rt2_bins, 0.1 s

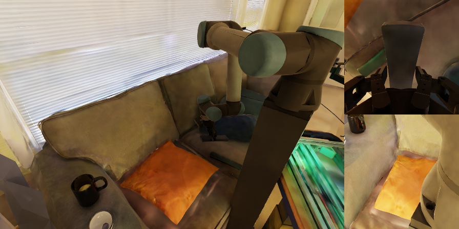R 360 -158 145, -25 -16 -95, 84 -53 -14, 49. Camera -75 672 907, 59 -60 -55, -72 -70 0

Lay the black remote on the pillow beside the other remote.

0 120 120 122 121 128 107 228
